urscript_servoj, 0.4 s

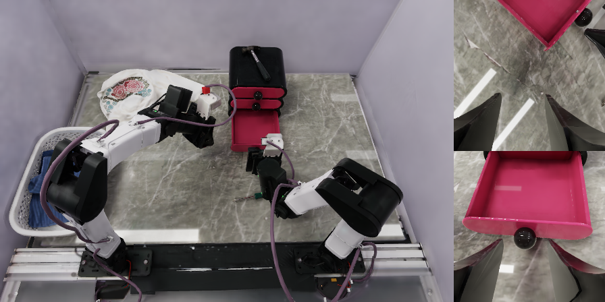R joints 44 97 23 58 39 11, 328 -122 68, 97 6 -23, 6 -100 -2, 56. L joints -28 101 72 -19 22 10, 364 52 115, 37 -62 -69, -75 -64 17, 53. Camera -124 9 860, 50 -3 -86, -2 -100 2
servoj([0.7705, 1.6981, 0.3942, 1.0075, 0.6880, 0.2005]) # right
rq_move(84) # right
servoj([-0.4859, 1.7594, 1.2491, -0.3325, 0.3896, 0.1678]) # left
rq_move(92) # left

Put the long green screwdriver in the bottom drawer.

servoj([0.7040, 1.3311, 0.4171, 0.4411, 0.7305, 0.3186]) # right
rq_move(83) # right
servoj([-0.6340, 1.8055, 1.2583, -0.2724, 0.3872, 0.1613]) # left
rq_move(88) # left
